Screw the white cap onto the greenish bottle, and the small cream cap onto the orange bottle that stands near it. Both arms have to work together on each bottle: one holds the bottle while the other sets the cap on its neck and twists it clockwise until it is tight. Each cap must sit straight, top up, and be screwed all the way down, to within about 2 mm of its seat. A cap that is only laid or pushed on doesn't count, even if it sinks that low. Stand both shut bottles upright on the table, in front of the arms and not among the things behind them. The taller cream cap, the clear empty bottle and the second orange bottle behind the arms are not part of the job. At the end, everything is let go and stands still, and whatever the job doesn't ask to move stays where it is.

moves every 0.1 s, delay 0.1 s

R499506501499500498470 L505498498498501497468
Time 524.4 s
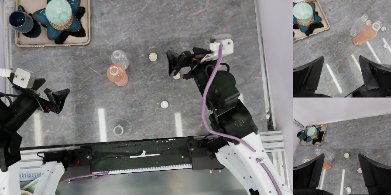C587 R523656295468529590592533522086 L426668271540550577591487461086

R499511502497499497470 L509496496496503494468
R498522504495498494478 L518492493492505488477
R497533506492497491500 L527487490489508483500
R498539506491496489500 L534480488488510478500
R498540505491495488500 L538478485487511476500
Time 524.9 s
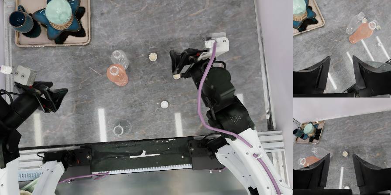C587 R522663297469536588593529521056 L429668269547553570588474461054

R498539503491494488500 L541478482486512475500
R499537503492494488500 L542478481485513474500
R500538502491494489500 L542477481485513474500
R501539501491494489500 L542476481485513473500
R502538499491494489500 L542475480486513473500
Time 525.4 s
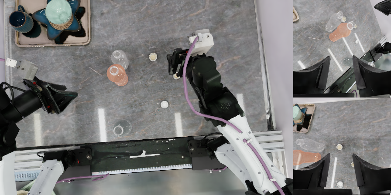C587 R522678298469551581595520524056 L441664265567549556574446460054

R502538499491493489500 L541474480486513473500
R503537498491493489500 L540473481486513473500
R503538497491493490500 L539474482486513473500
R504538495490493490500 L538475484486513473500
R504538494490492490500 L537477483485513474500
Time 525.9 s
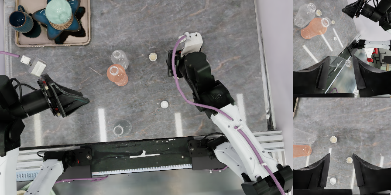C587 R522692297471563572595511528056 L453658259584537540551421465054

R505536493490492490500 L537477484485513474500
R505537492490492490500 L536475484486513474500
R506537491489492491500 L535474484487512473500
R506537490489492491500 L533471483488512473500
R507536489489492491500 L532466481490512473500
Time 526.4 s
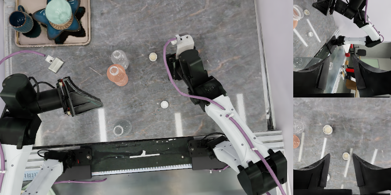C587 R524705295474575561594505534056 L466656255595518525523404483054

R507534488489492492500 L529463482493512475500
R506525490492494494500 L521466485496510480500
R505521491493494495500 L517469487498508483500
R505518491494495496500 L514474489498507485500
R504517492494495496500 L515481490497507487500
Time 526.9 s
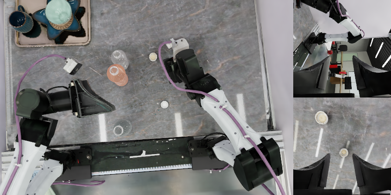C587 R525714292476582553592502539056 L475648251599498515499400491054

R505517491494496496500 L513486492496506489500
R504515492494496497500 L510487494498504491500
R504513493495496497500 L509487494499503491500
R504513493495496497500 L509488496499502491500
R505514492495497497500 L509491496498501492500
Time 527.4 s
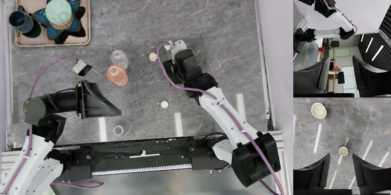C587 R526718290477585548591500542056 L479645249599489508489401498054

R504512492495497497500 L508492497498501493500
R504510493496497498500 L505493498499500494500
R503506495497498499500 L503494500500499496500
R502505496497498499500 L502496501500499497500
R502504497497498499500 L502497501
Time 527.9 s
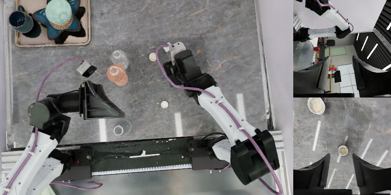C587 R527720289478586546590500543056 L480644248599484507484401501054

R502504497497498499500 L502498501
R502503497 L502498501
R501502498 L502499501
R501502498 L502499501
R501501499 L502499501
R501501499 L502499501
R501501499 L502499501
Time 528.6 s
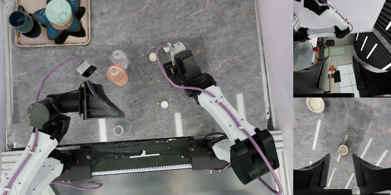C587 R527721288478587545590500543056 L480644248598484507484401501054

L502499501
hold
hold
hold
R498498501
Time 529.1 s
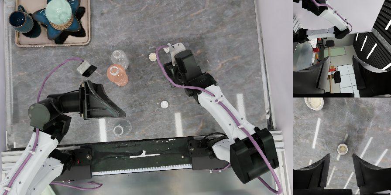C587 R528722287479588543590500544056 L481643248598483508483402500054

R498497502
R498497503
R498497503
R498497503
R498497503
R498497503
R498497503
R498497503
R498497503
R499498502
hold
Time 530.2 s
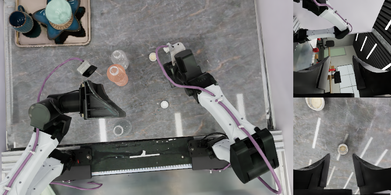C587 R528721288478588543589500545056 L481643248598483508483402500054

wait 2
R501507502
R502513504
R502514504
R501515503
R501513501
R501515499
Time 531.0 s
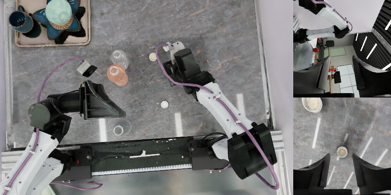C587 R527724290478587543590500544056 L481643248598483508483402500054

R503516496
R503518495
R503517495
R503517496
R503515496
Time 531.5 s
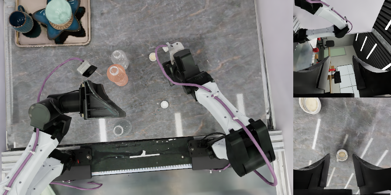C587 R527727290478587543590500544056 L481643248598483508483402500054

R503512496
R503509495
R503508495
R504508494
R504508493
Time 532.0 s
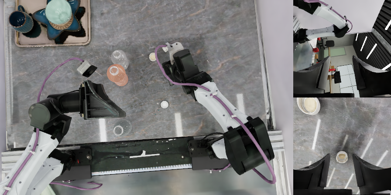C587 R527728291478587544590500544056 L481643248598483508483402500054

R504509493
R504508493
R504508493
R504508494
R504508494
R504508494
R504508494
R504508494
R503507494
R501503497
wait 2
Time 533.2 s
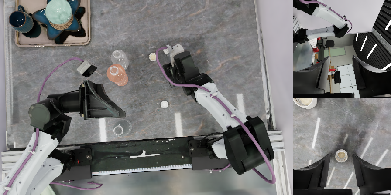C587 R528730289479588543590500544056 L481643248598483508483402500054

hold
hold
R500500500501500500460
R500500500501500500460
R500500500501500500460
R500499500500500500473
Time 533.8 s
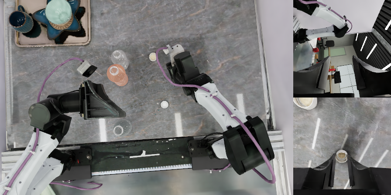C587 R528730289478587543590500544028 L481643248598483508483402500054

R500499499500500500473
R500499499500500500473
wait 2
R500493499
R500486499501500501490
R498467498503496505490
R496448497505493509490
R489438492509489514490
R482438488511487518490
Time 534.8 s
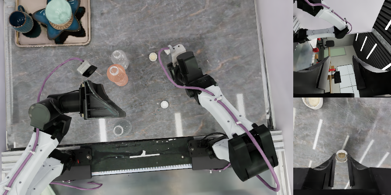C587 R528721288471584546588504548028 L481643248598483508483402500054

R475444482511484520490
R474453476509483520490
R474460472508482519490
R473460472509482520490
R472457474510482521490
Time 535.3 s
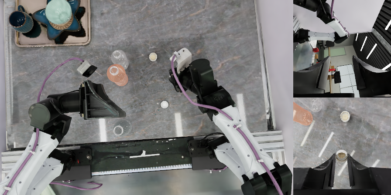C587 R520702281444567549575516564028 L481643248598483508483402500054

R471454475512481522490
R470452477512481522490
R469452476513481523490
R469451476512482523490
R469451474512481523490
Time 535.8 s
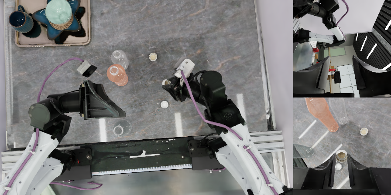C587 R512687273421543544556521580028 L481643248598483508483402500054

R468448473512481524490
R469448473512481524490
R470447472512481524490
R471446472512481524490
R472445472512481524490
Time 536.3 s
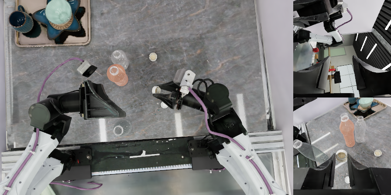C587 R502671264406515530533521592028 L481643248598483508483402500054

R473444472513482524490
R474444471513482524490
R475444471513482524490
R476446472512483523490
R477446473512483523490
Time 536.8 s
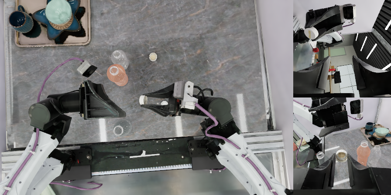C587 R492655255401487509507512599028 L481643248598483508483402500054

R482452476510486521490
R486457480509488519490
R493465486506493514490
R497473491504496510490
R500479494502498506490
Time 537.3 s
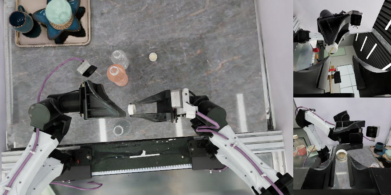C587 R487645248405470493492503600028 L481643248598483508483402500054

R500484497501499504490
R499487498500499503490
R499488499
R499488499
R498489499
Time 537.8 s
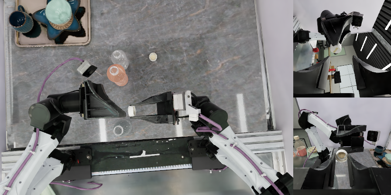C587 R487644248405468492492501600028 L481643248598483508483402500054

R498489500
R498490500
R498490500
R498489500
R498490500
R498490500
R498490500
R498490500
R498490500
R498490500
R498491501
R499495501
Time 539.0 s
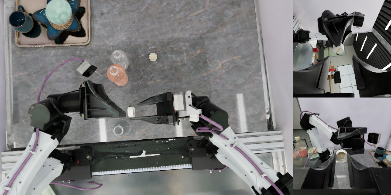C587 R487642247406467491490501600028 L481643248598483508483402500054

R500499502
R500500503
R500500503
R500500503
R500500503
R500500503 L504500500
R500500503 L507501501
R500500502 L511501502
R500499502 L512500504
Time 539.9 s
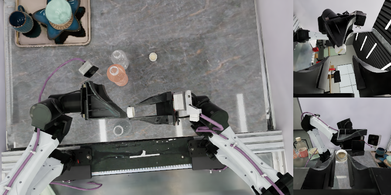C587 R487641247406467491490501600028 L482644247598483506483402501054

L510498505
L509495505502497500500
L509493506502497500500
L508492506503497499500
L508491506503498499500
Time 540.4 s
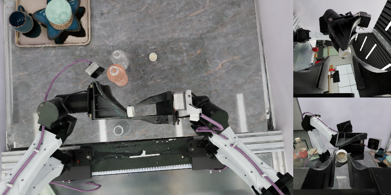C587 R487641248406466492491502600028 L486645247598484507483401503054

L508491506503498499500
L506490505503498499500
L504489504503498499500
L502490504503498499500
L501490504503498499500
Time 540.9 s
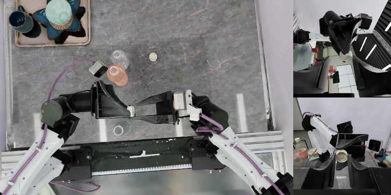C587 R487641248406466492491502600028 L488646248598484507483401503054

L501490503504499499500
L501490503504499499500
L501490502504499499500
L501490502503499499500
L501490502503499499500
L501490502503499499500
L501490502503499499500
L501490502503499499500
L501491502503499499500
L500495501
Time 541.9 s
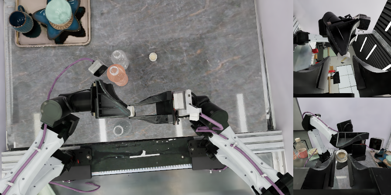C587 R487641248406467492491502600028 L488644249598483508482402501054

hold
hold
hold
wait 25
L500500500500500500460
L500500500500500500460
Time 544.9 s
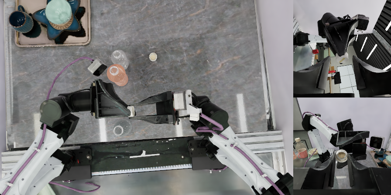C587 R487641248406467492491502600028 L488643249598483508482402500043

L500500500500500500460
L501501501500500501472
L501501501500500501472
L501501501500500501472
L501501500
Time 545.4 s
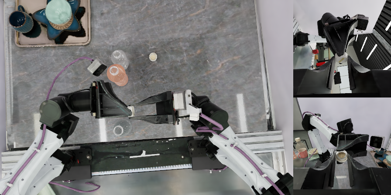C587 R487641248406467492491502600028 L488643249598482508482402500028

L501501500
L500501501
hold
R500500500500500500540
R500500500500500500540
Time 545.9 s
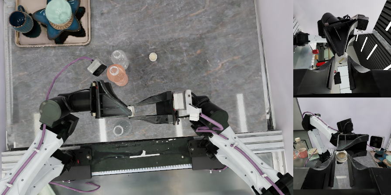C587 R487641248406467492491502600029 L488643249598483508483402500028

R500500500500500500540
R500500500500500500511
R500500500500500500506
hold
hold
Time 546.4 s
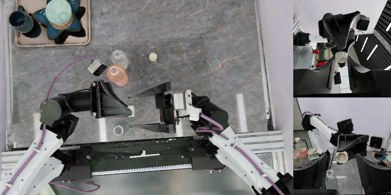C587 R487641248406467492491502600073 L488643249598483508483401500028

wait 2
L498500499499500501490
R501500500 L495501499498499502490
R508503501 L485504499494495508490
R515506501 L476505497491492512490
R519511502500502499500 L474508500488490517490
R521520502498502497500 L479513502486490519490
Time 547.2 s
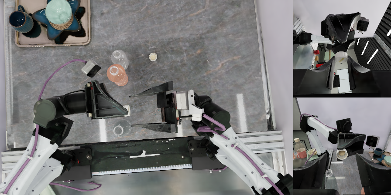C587 R489640249407465494494499600073 L482641249598490517490401503028

R510531503495505494500 L488524507481490522490
R500537506493509491500 L492535510477489523490
R492541510492513489500 L492538512476487524490
R489545516491517488500 L490536511478486524490
R488551522490520487500 L489534511480486524490
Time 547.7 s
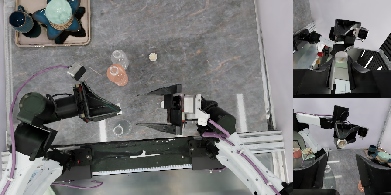C587 R491644249405468503503500600073 L479644251594516529510403520028

R488556526489522486500 L488534511480486524490
R489556526490522486500 L488536511479486524490
R491554525491522486500 L488535510479486524490
R493552524492523486500 L488533509480486523490
R493552524492523486500 L488531506480486523490
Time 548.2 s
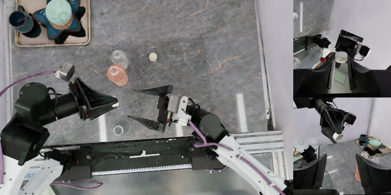C587 R486655255406479527526506596073 L475650257581544539528413542028

R493553524492522486500 L489530504480487523490
R494554524492522486500 L488529504480486523490
R495552523493522487500 L487529505480486523490
R496549521494522487500 L486529504479485523490
R496546520495522488500 L486529504479485523490
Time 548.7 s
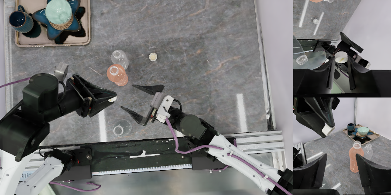C587 R481668261413494549549508587073 L472656261561569539540431560028

R497543520495522488500 L486528503479485523490
R497539520496522489500 L485527502480484523490
R497530519497520491500 L485526500481485521490
R498516516499516495500 L486522497484488517490
R498510514499513497500 L487520496485489515490
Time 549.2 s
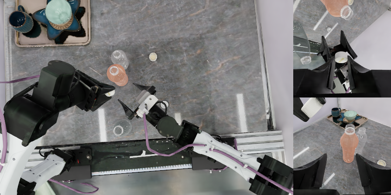C587 R479683267427510568568503573073 L469661264538587532543453577028

R498509511499511498500 L488518496487490514490
R496510509499510498500 L491516496488491513490
R496511507499508498500 L492516496489492512490
R496509505499506499500 L492515495490493510490
R496506505499506499500 L492514495490493510490
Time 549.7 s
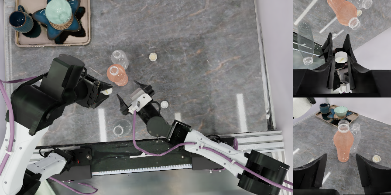C587 R478687270437514576577499564073 L467664266526593527541465584028

R495505505499506500500 L492513495490494510490
R494507504498505500500 L493512496490494510490
R496508503498504500500 L494513495491495508490
R497507502498502500500 L495512493493496507490
R497504500 L496510492494497505490
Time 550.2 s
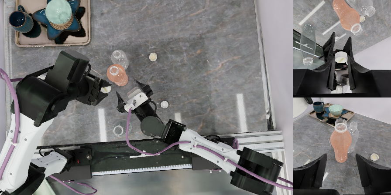C587 R478689272442515580581497559073 L465665267519596523539472588028

R496503499 L496509492495498505490
R496503499 L497508493495498504490
R496504498 L497508494496498504490
R496504498 L497508494496498504490
R496504498 L498508494496498504490
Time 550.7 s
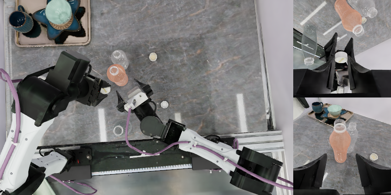C587 R478688272442514581581497558073 L465665266518596522538473588028

R496504498 L498508494496498504490
R496504498 L498508494496498503490
R496504498 L498508494496498503490
R496504498 L498508494496498503490
R496504498 L497508494496498503490
R497504498 L497508494496498503490
R498503499 L497508494496498503490
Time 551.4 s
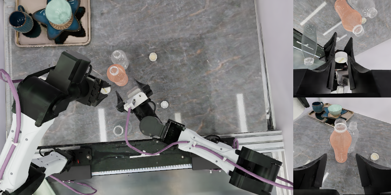C587 R477689272442515580581498559073 L465665266517596522538473588028

R498501499 L497508494496499503490
R498501499 L498508494496498503490
L497508494496499503490
L497508494496499503490
L497508494496499503490
L497508494496499503490
L497508494496499503490
L497508494496499503490
L497508494496499503490
L498507495496499503490
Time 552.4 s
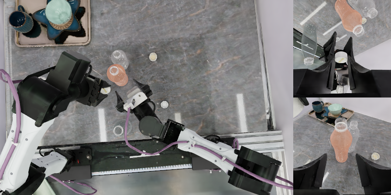C587 R477689272442515580581499559073 L465666266517596522538473589028

L498507496497500503490
L499505497497500502490
L499505499
L500505500
L500504500
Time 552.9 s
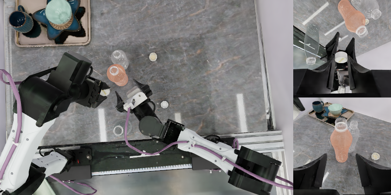C587 R477689272442515580581499559073 L465666264515597520538476589028

L501504501
L501504500
L501503501
L500503501
L500503500
L501503501
L501503501
R498510504501500501500 L501503501
R495520507 L501503501
R493532512502500502500 L501503501
R493538515504501503500 L500502501
R495539516505501505500 L500501500
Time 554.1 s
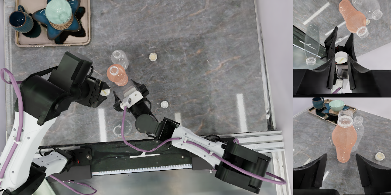C587 R473698273441516579580498560073 L465667265515597519538477590028

R496535518506501506500
R497526518507501506500
R497515517507501507500
R499502512507500506500
R497495513506500506500
